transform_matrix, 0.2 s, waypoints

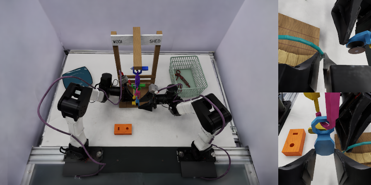R 258 -2 119, -2 100 -9, 100 2 -5, 34. L 310 36 84, -4 -99 -15, -87 -4 49, 6. Camera -165 14 956, 51 -1 -86, 0 -100 1
right matrix: 0.050 0.999 -0.020 0.258 0.093 0.015 0.996 -0.002 0.994 -0.051 -0.092 0.119; gripper: 0.034
left matrix: 0.488 -0.872 -0.039 0.310 -0.149 -0.039 -0.988 0.036 0.860 0.488 -0.149 0.084; gripper: 0.006

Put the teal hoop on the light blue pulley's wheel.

right matrix: 0.049 0.999 -0.019 0.258 0.093 0.015 0.996 -0.002 0.994 -0.051 -0.092 0.119; gripper: 0.000
left matrix: 0.470 -0.882 -0.026 0.290 -0.131 -0.040 -0.991 0.050 0.873 0.469 -0.135 0.103; gripper: 0.000
